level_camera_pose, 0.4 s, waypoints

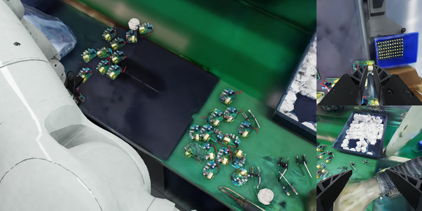R 556 576 12, 18 83 52, 94 1 -33, 89. L -294 785 319, 0 100 0, -64 0 -76, 18. Camera 805, 0 93 37, 100 0 0
R639644253518583552594501467089 L426696330500600500436500424018

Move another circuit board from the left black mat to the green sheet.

L431686328500600500436500423000
